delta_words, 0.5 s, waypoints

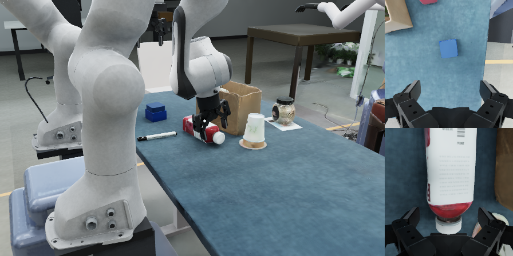R 79 473 1102, 20 97 13, 78 -24 58, 85. L -165 221 1371, 0 100 0, -89 0 -45, 85. Camera 518, 0 38 92, 100 -1 0

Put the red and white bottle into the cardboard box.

R left 29 down 2 away 44 tipnear 7 ccw 1 tipleft 10 open 1 L right 0 tipaway 0
